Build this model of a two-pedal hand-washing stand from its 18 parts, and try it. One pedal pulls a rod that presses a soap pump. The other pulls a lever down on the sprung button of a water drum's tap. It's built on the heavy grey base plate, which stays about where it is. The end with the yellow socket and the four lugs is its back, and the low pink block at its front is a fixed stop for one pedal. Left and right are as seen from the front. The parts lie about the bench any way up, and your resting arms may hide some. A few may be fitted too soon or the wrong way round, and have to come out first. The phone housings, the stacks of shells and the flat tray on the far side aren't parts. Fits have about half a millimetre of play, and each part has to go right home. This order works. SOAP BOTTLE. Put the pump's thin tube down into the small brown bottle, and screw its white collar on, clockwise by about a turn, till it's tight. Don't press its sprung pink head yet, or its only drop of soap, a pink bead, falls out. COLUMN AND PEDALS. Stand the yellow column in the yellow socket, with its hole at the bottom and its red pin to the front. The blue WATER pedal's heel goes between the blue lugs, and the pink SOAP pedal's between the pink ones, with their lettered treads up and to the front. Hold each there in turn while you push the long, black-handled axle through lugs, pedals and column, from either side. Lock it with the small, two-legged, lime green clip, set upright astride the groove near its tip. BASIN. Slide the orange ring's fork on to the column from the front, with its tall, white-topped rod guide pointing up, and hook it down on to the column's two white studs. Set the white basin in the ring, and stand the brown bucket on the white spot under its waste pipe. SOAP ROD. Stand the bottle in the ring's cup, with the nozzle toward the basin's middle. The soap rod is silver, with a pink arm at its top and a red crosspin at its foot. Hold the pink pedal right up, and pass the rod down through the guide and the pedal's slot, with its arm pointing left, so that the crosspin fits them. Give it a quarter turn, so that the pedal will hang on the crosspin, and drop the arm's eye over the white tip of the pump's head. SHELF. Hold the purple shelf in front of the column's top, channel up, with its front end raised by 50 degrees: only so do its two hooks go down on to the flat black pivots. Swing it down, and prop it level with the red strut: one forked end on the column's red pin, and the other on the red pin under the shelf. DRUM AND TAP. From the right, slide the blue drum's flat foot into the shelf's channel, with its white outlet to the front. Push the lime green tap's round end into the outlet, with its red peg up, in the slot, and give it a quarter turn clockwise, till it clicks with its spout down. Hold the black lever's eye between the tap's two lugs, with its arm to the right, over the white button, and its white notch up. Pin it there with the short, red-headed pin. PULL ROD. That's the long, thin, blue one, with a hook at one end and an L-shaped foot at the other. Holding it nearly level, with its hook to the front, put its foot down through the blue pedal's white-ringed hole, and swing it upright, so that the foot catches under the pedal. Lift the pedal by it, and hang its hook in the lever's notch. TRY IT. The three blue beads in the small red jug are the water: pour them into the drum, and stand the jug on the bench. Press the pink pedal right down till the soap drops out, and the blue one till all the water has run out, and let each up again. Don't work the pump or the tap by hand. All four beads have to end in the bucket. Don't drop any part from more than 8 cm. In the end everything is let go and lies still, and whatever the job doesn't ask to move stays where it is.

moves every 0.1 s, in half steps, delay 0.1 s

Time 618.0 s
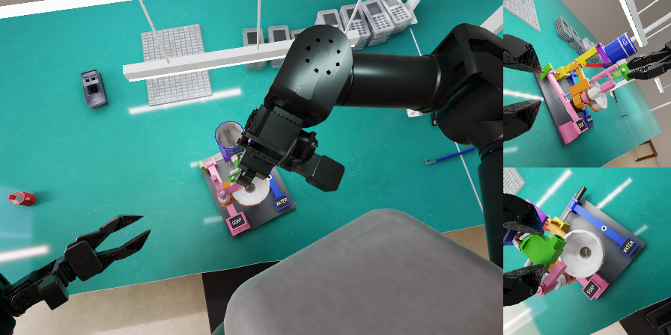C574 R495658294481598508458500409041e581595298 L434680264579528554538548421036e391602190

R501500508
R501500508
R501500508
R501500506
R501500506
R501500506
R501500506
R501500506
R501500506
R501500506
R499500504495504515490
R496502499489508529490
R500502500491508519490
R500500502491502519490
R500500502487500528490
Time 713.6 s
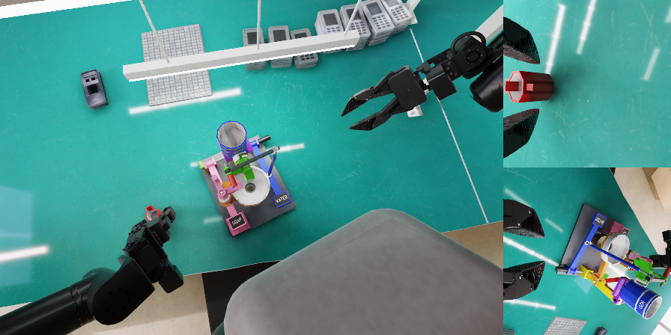C574 R556663325430568477441463572032e634599269 L427714273477587543413501451061e391604201

L506474491
L506476491
L504474489
L506472489
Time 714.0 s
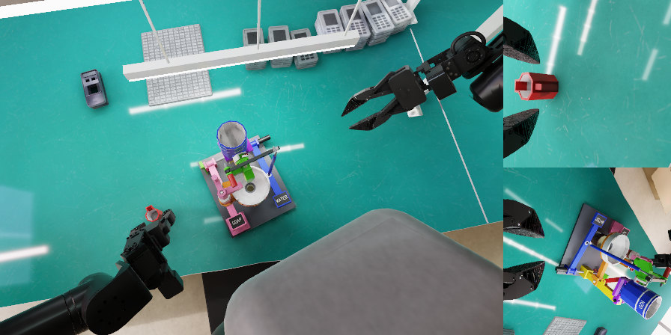C574 R556663325430568477441463572032e634599269 L429709270477587543413501451061e390602198

L506474491
L503484496
L498492500
L498496502
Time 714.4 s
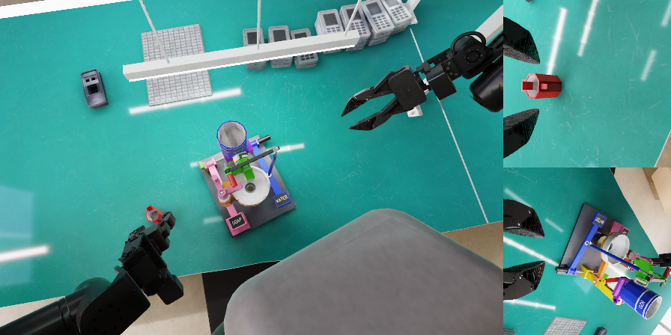C574 R556663325430568477441463572032e634599269 L430706268477587543413501451061e390600196

L500496502
L500496502
L500498502
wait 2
L529488507494504497500e500506512
L594462510481516493500e503516539
L648426511475530490500e506524562
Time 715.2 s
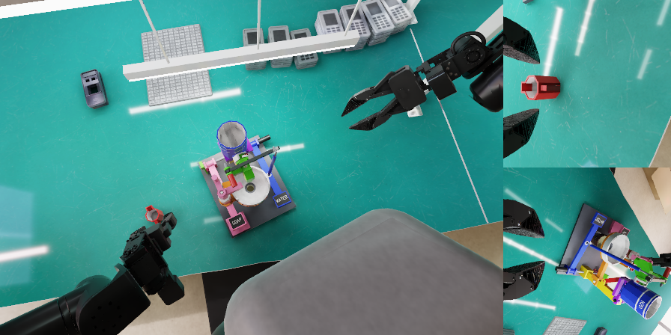C574 R556663325430568477441463572032e634599269 L434705267478590539412499453061e390600198

L630422512485532491500e507520554
L563456513499516496500e504508525
L515490507
L502500500
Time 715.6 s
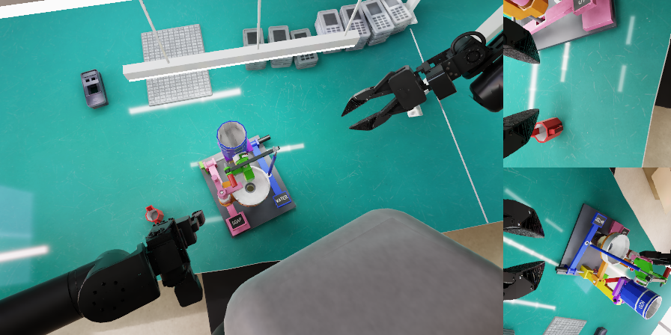C574 R556663325430568477441463572032e634599269 L453694269487594533406499467061e391603206

hold
hold
L511504498496504497500e501502508
L536510500489516496500e508514534
L568514504480530497500e519528568
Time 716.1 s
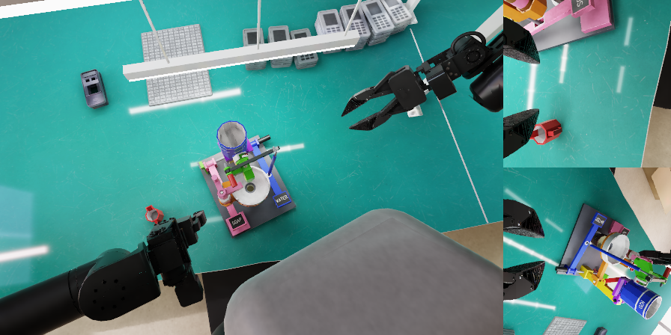C574 R556663325430568477441463572032e634599269 L455695268489595531405499469061e392604209

L594506510476540496500e532534597
L610492511477548494500e542528611
L612476509479552492500e552518612
L603466506481550493500e553508605
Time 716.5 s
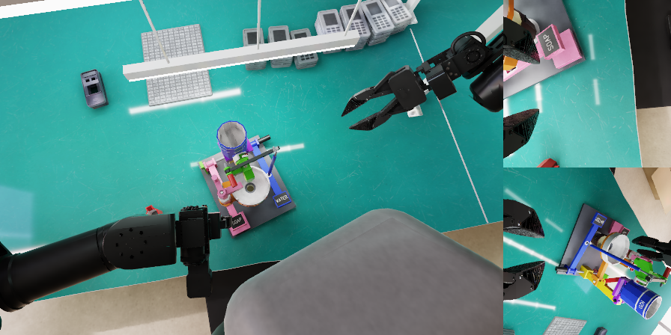C574 R556663325430568477441463572032e634599269 L474695267500599514400500500061e398609226

L581462504487540496500e549502583
L550472505494524497500e534500552
L522488504498510498500e515498521
L506498503
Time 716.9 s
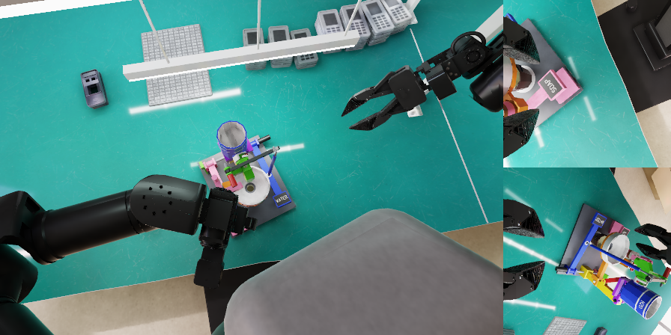C574 R556663325430568477441463572032e634599269 L488689267505600505403504523061e406610240

hold
hold
hold
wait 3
L500510498500500500460
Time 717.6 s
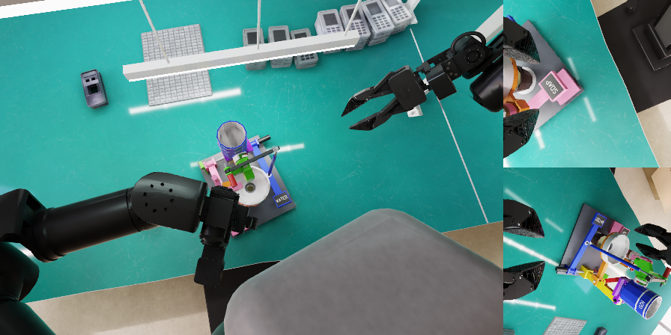C574 R556663325430568477441463572032e634599269 L488689267505600504403504524061e406610241

L501518496500500500460
L501526492500500500460
L503526492500500500466
L501526492498500502478
